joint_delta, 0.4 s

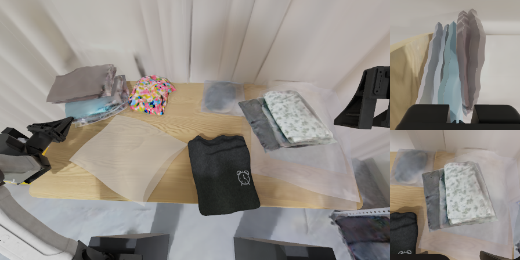R joints 0 78 97 -68 0 0, 303 -291 302, 65 1 -76, 0 -100 0, 73. L joints 49 138 69 62 55 -84, 449 556 73, 99 -11 -6, 6 -2 100, 4. Camera 98 46 571, 54 2 -84, 4 -100 0

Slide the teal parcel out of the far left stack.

L500517486529496487496
